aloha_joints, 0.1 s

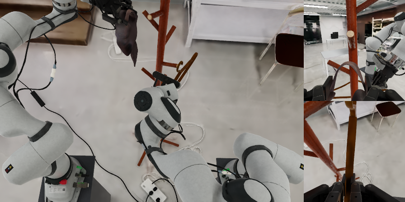R joints -26 -56 90 -142 30 135 67, 325 -58 1261, 50 -30 -81, -49 -87 3, 11. L joints -135 -67 98 -83 -16 94 96, 552 108 1502, -53 -84 -13, -84 54 -4, 62. Camera -234 25 2353, 43 -1 -90, 2 -100 2
[-2.361, -1.169, 1.705, -1.444, -0.276, 1.641, 1.669, 0.69, -0.459, -0.975, 1.562, -2.477, 0.528, 2.351, 1.174, 0.12]

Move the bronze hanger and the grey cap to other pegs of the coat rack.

[-2.380, -1.125, 1.661, -1.379, -0.271, 1.584, 1.560, 0.26, -0.536, -0.978, 1.623, -2.419, 0.544, 2.371, 1.190, 0.00]
